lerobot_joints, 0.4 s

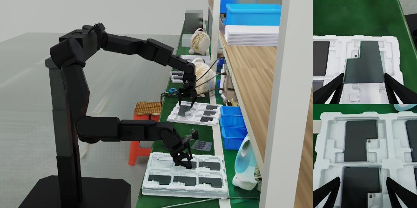R joints -27 33 17 -69 -36 -2 54, 563 -381 45, 60 0 -80, 1 -100 0, 76. L joints 72 -30 -95 39 1 -69 38, 522 244 69, -9 -61 -79, -99 15 0, 65. Camera 579 -1760 805, -11 93 -34, 99 11 0
{"right_j1.pos": -27.3, "right_j2.pos": 32.5, "right_j3.pos": 16.9, "right_j4.pos": -69.1, "right_j5.pos": -36.3, "right_j6.pos": -2.3, "right_j7.pos": 54.1, "right_grip.pos": 76, "left_j1.pos": 72.3, "left_j2.pos": -30.1, "left_j3.pos": -95.0, "left_j4.pos": 38.5, "left_j5.pos": 1.1, "left_j6.pos": -69.1, "left_j7.pos": 37.8, "left_grip.pos": 65}

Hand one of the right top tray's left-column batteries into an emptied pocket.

{"right_j1.pos": -27.4, "right_j2.pos": 32.4, "right_j3.pos": 17.3, "right_j4.pos": -68.7, "right_j5.pos": -36.3, "right_j6.pos": -2.0, "right_j7.pos": 54.4, "right_grip.pos": 78, "left_j1.pos": 72.4, "left_j2.pos": -29.9, "left_j3.pos": -95.4, "left_j4.pos": 38.3, "left_j5.pos": 0.8, "left_j6.pos": -69.4, "left_j7.pos": 38.1, "left_grip.pos": 52}
